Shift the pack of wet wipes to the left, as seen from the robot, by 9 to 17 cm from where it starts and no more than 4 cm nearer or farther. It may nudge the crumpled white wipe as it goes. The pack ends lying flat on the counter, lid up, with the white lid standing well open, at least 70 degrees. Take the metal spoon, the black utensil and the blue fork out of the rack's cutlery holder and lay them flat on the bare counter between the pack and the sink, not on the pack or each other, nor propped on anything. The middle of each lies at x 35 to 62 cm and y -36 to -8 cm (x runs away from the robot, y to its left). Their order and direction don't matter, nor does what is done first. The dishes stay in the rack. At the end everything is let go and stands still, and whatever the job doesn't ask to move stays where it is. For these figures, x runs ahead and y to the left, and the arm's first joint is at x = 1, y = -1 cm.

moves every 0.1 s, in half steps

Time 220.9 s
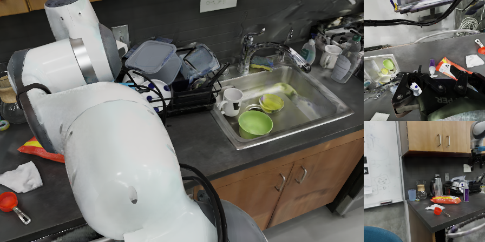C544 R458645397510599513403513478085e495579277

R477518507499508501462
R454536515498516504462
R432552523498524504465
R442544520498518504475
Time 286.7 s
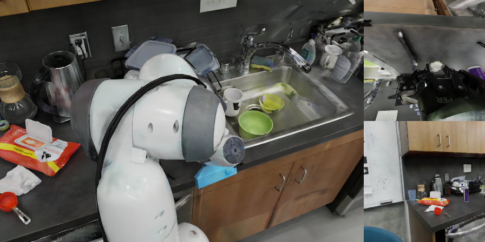C544 R507714432469573560410497456044e488579332

R518520505507500499490
R517514507507500499490
R517508507506500497490
R517504509507500496490
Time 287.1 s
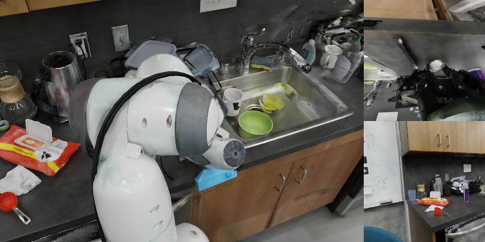C544 R507717431469574560410497457044e486580335

R515500511509500498490
R514498512509498498490
R512496511507498499490
R512496511507500499490
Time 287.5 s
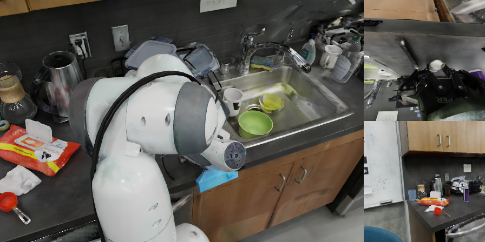C544 R508717431469573561410498456044e486580335

R508494512
R502494511
R500496508
R498498507
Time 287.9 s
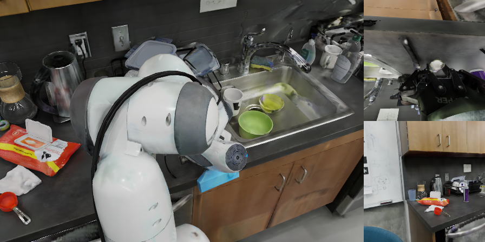C544 R509717432469572563410500457044e486580336

R498498504
hold
hold
hold
hold
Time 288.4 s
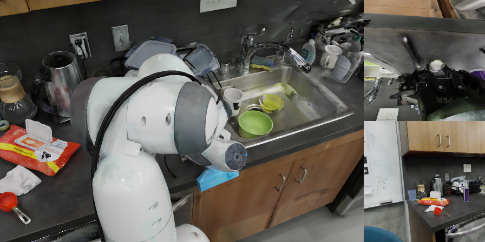C544 R509717432469571563410500456044e486580336

R501502499497500500514
R501500499497500500511
R501500499499500501511
hold
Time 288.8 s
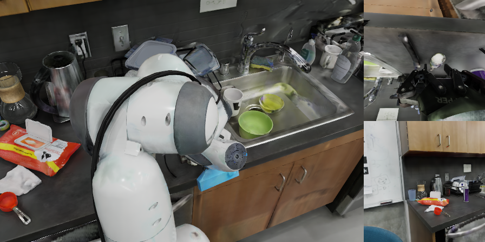C544 R509717433469571563410500456055e486580336

hold
hold
hold
hold
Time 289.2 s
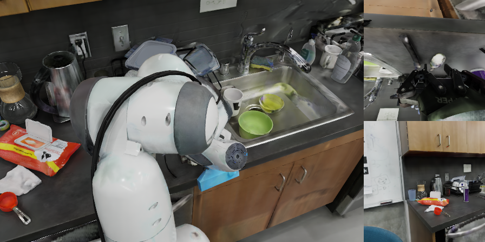C544 R509717432469572563410500456055e486580336

hold
hold
hold
R502470496
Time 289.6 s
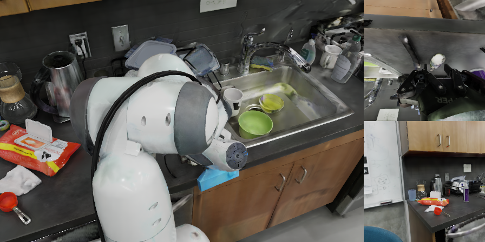C544 R509717432469572562410499456055e487580335

R505438490
R508402509506504500475
R507374526512508505475
R501356552521512508478
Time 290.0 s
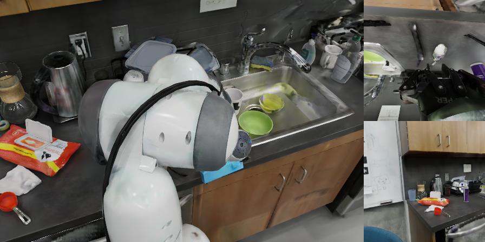C544 R512706435470572563410500457036e493577327

R499350568523512511488
R497356586525514513500
R496366598523514511500
R497386613522514510500
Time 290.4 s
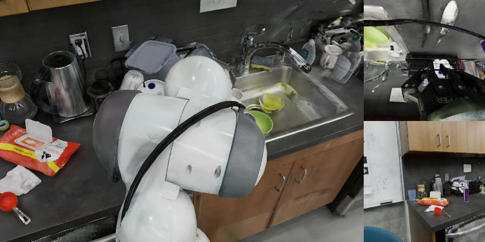C544 R513685448470561573407499463029e499576319

R495402626521514508500
R491432624517514507500
R487460620511510503500
R484480611507508502500
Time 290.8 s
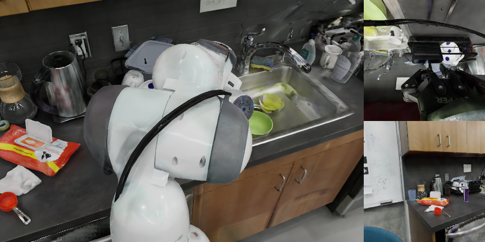C544 R513672463472552581405498468029e494576324

R487494590504506502500
R489498583504506502500
R492498572506506500500
R494494565506506500500
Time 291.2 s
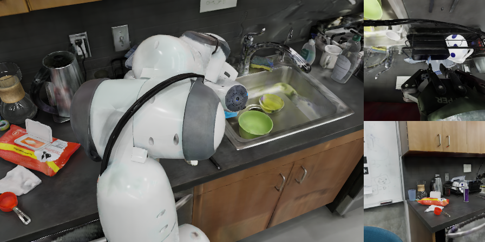C544 R512671474474550582405498470029e487579333

R494494556506506500500
R493494549504504502500
R494496541504504502500
R495496537
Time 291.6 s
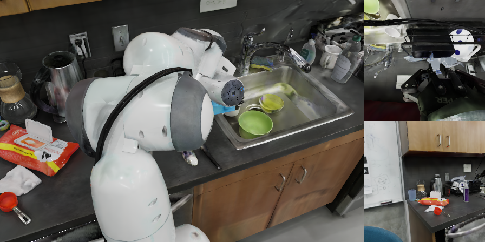C544 R511669480475549583404499472029e484581338

R495498534
R494496532506502503500
R493496531506502503500
R494498527
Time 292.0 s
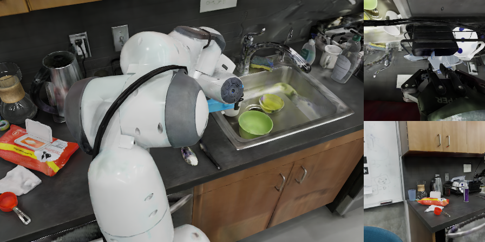C544 R511669482475548584404499472029e483582340

R493500519
R493500517
R492500512
R492500512
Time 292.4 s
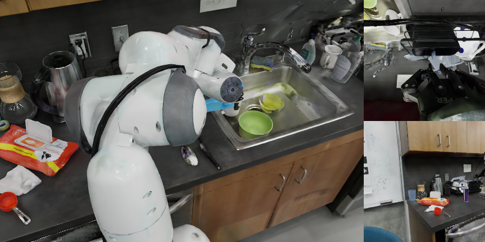C544 R511669484475548584404499472029e482582341

R492500510
R494500508
R497502506
hold
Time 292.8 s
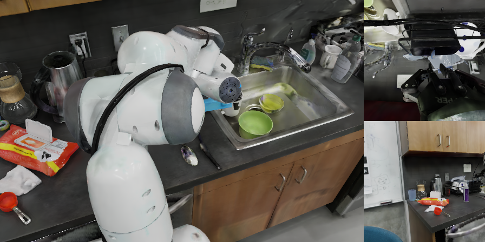C544 R510669485475547585404498473029e481583342

hold
hold
hold
hold
hold
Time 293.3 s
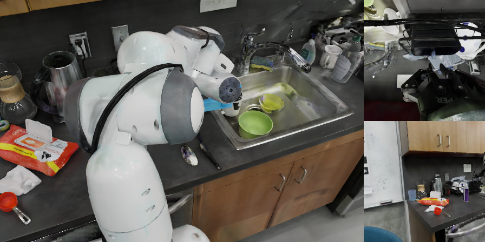C544 R511669485475547585404498473029e481583342

hold
hold
R495510512
R493518525
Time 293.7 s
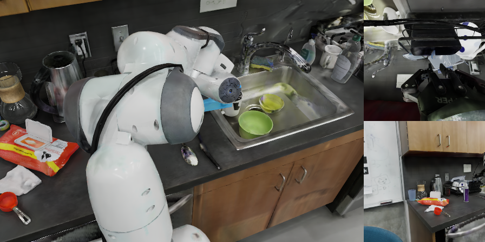C544 R510669486475546585404498473029e481583343

R494526532
R495532534
R497532532
R499528528
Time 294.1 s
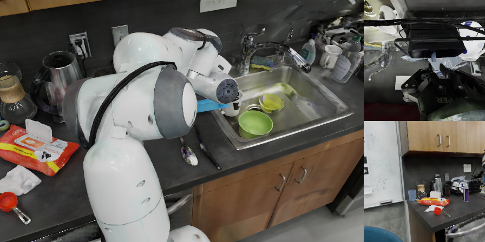C544 R509673489475546585404498472029e479586347

R500522521
R500518518
R501518516
R501518513
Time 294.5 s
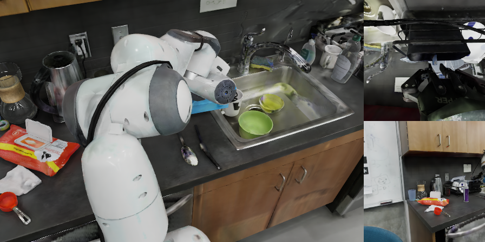C544 R509675491475547585404498473029e477588350

R499518511
R501514510
R501508507
R503504506
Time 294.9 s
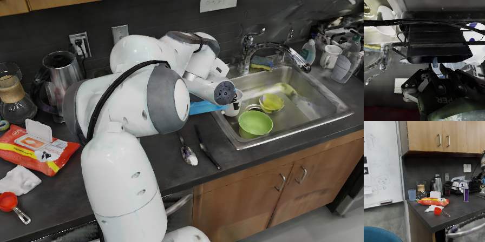C544 R508677492475547585404498473029e476589351

R503502503
hold
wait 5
R500502500500502500471
R500500500500502500471
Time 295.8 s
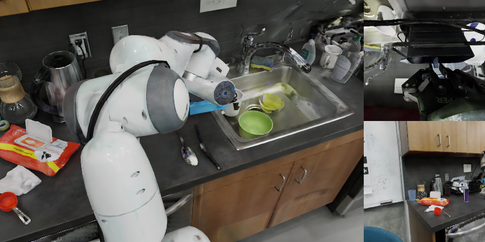C544 R509677493475547585404498473021e476590352

R500500500499502499475
R500500500499502499485
R501500499499502499486
R501500499499502499486
R501500499499502499486
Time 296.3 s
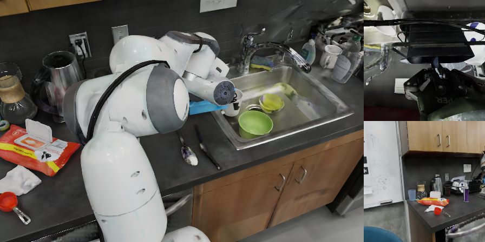C544 R509677493475547585404498473014e476590352

hold
hold
hold
hold
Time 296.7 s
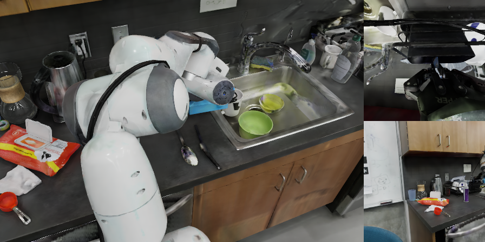C544 R509677493476547585404499474014e476590352

R497480497
R497462497
R496436496
R495414491
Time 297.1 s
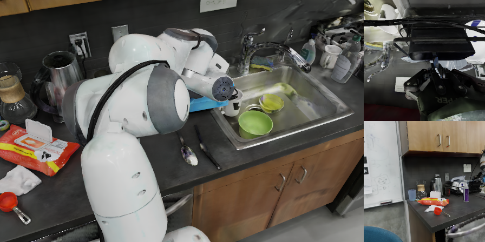C544 R509675493477547585403500474014e476589351

R496386487
R498368483
R498358480
R497356479500498506490
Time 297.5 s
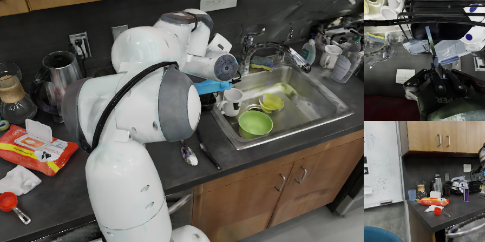C544 R510655493478547585403501474014e481584343

R495398480500498506490
R494444481500498506490
R494484484497498506490
R495508486496498504490
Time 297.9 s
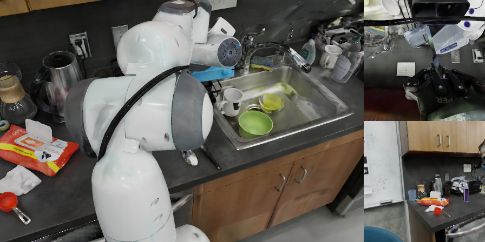C544 R510643493477545586403501474014e484581337

R494514487496498504490
R494514487496498504490
R494510487
R496504490
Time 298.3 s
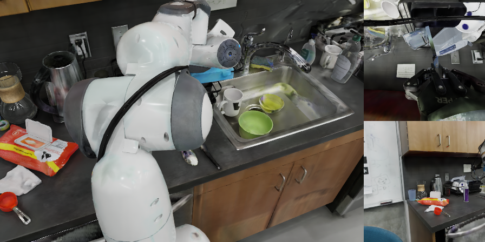C544 R510646492477547585403500474014e484581337

R496500493
R497496494
R496494496
R497496497
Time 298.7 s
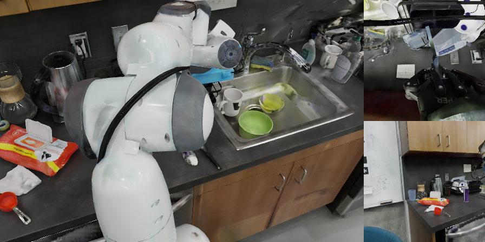C544 R509645491476547585404499474014e484580337

R497496500
hold
hold
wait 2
R501504472486502496490
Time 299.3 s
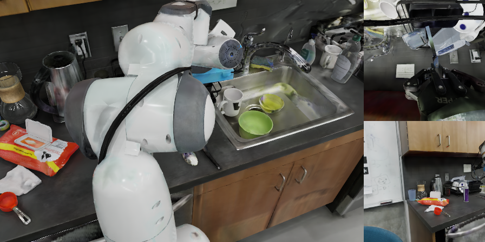C544 R509645491475547585404498473014e485580335

R500504441472502493490
R500500438473504494490
R498492426473506494490
R499492442482506498490
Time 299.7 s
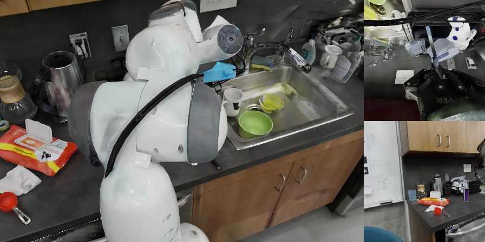C544 R509647483478561576404499473014e489578329

R499496433479508497490
R500496446486508499490
R499494457489506499490
R493502447483506499490
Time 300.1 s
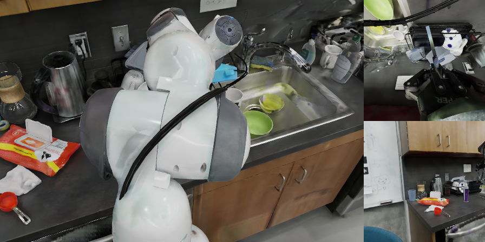C544 R509648475480570569403498474014e495576322

R491514433473508494490
R492516440475506496490
R490528439475506496490
R489540437472506496490
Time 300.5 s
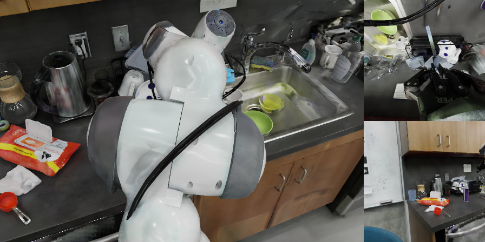C544 R507652465484580558403499476014e498575316

R490546441472508496490
R486556448472508496490
R484562452472508496490
R485570454471508494490
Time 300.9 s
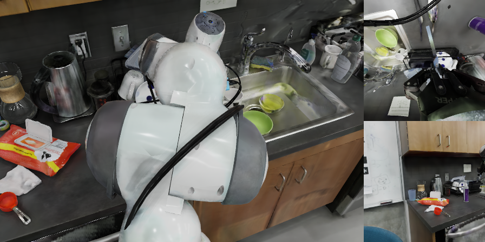C544 R505660457487587547403498477014e499575314

R492552470479506495490
R493556474479506495490
R492564473476508495490
R490576468472508493490
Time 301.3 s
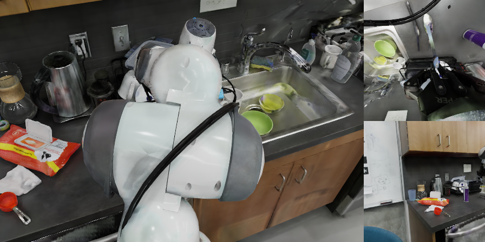C544 R501671450490593534402497478014e497575315

R495558480479508492490
R495560480479508492490
R493566477476508492490
R489576470474508492490
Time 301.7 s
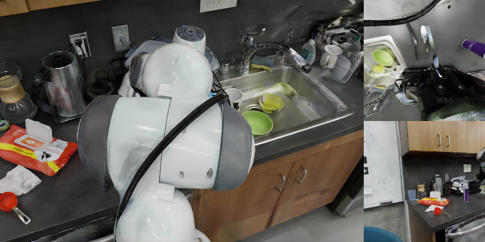C544 R499681444493597523402498480014e495575319

R494558481479508492490
R494562481478508493490
R493566477476508492490
R490576471472508493490
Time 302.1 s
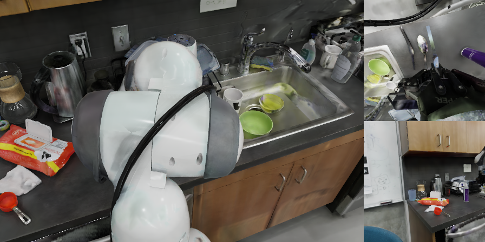C544 R496690438496599511402498481014e492576323

R492560483479508492490
R492564485479508492490
R489570485479508492490
R491562490481506493490
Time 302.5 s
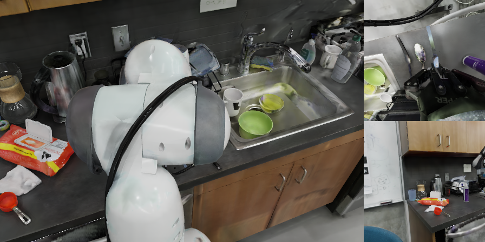C544 R494700433499600500402499482014e488577328

R493568498485506495490
R495566507492506497490
R496562514494508500490
R497556521497506500490
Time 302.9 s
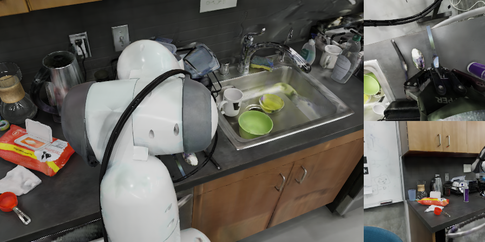C544 R494709430502600493401501483014e485579334

R499550525
R500542530
R501536531504504502490
R503528530506504503490
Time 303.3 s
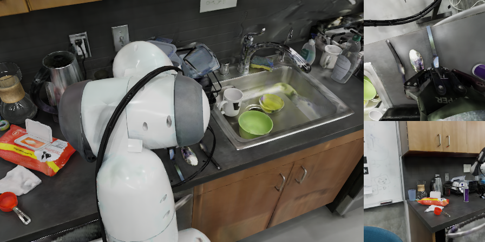C544 R493714429503600491401501484014e483581337

R503524530506502503490
R501524528
R501526528
R501528526
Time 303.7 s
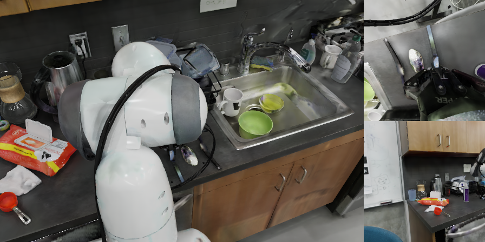C544 R493716430503600492401501484014e482582339

R501524526
R501520526
R501516526
R501512526
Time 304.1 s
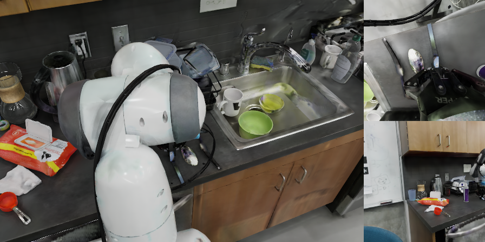C544 R493718430503600492401501484014e481582340

R501512526
R501512526
R502510523
R502508517
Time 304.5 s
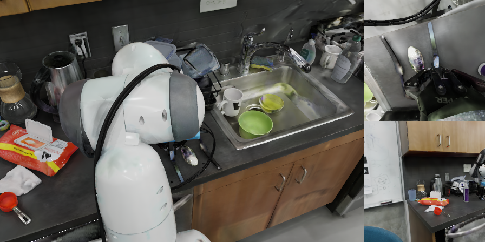C544 R493718432501600493401500485014e481583341

R501504510
R500502506
hold
hold
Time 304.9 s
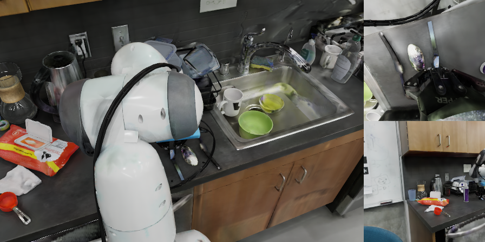C544 R493719434501600494401500485014e481584343

R500498494
R500498494
R500498494
R500498494
R500498494
R500498494
R500498494
R500498494500500500514
R500498494500500500514
R500498494500500500514
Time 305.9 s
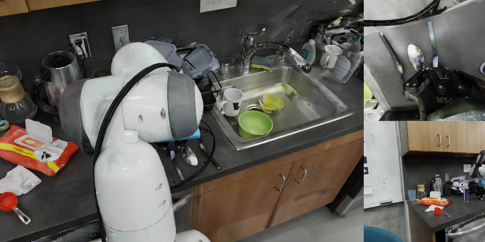C544 R493719434501600494401500485022e481584343

R500498497500500500505
hold
hold
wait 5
R501472499
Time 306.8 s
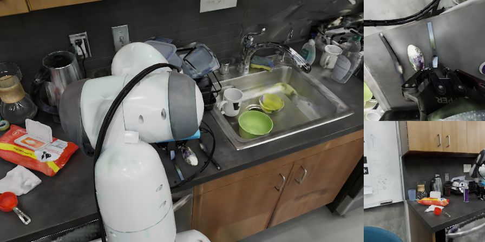C544 R493719433501600494401500485028e481583342

R501444499
R506412497500498500540
R507390493500498500540
R512370492500496500540
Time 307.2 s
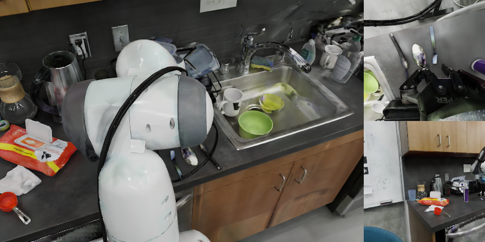C544 R495708433501600496402501481045e485580335

R517358492500494500540
R520352493500492500535
R523350493501492501526
R523352493501490501517
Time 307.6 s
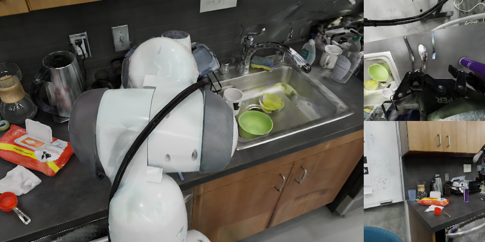C544 R497687433501600498403500476081e491576323

R526354493500490500507
R520398495499492499500
R513440499499494499500
R507478502
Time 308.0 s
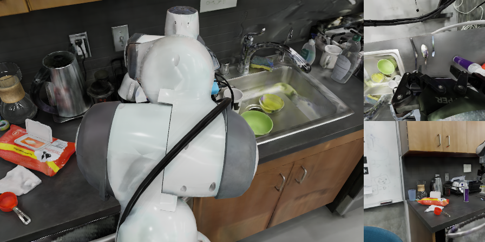C544 R500672431499600501404499473085e496575315

R504498504494498497500
R504502504493498495500
R503502506494498497500
R502500509496498496500
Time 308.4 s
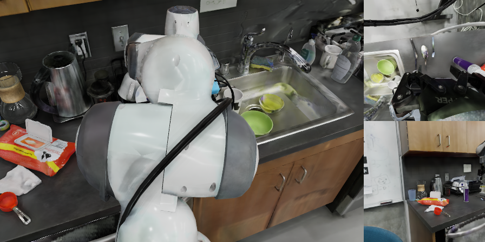C544 R500672431500600499404499472085e496575315

R502498511
R501498507
R500498506
hold
